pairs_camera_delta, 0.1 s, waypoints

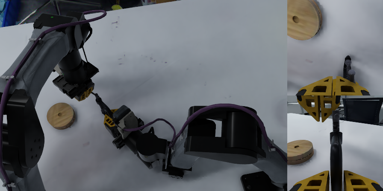R -95 57 809, -69 -61 39, 72 -62 30, 13. L -167 -3 777, 5 56 83, 67 -63 39, 0. Camera 806, 0 -44 -90

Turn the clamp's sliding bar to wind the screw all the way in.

R: position x=+0 y=+7 z=+6 rotation rx=-1.2 ry=-0.3 rz=-2.4 grip=-13 | L: position x=+22 y=-24 z=+21 rotation rx=+0.3 ry=+0.1 rz=-0.5
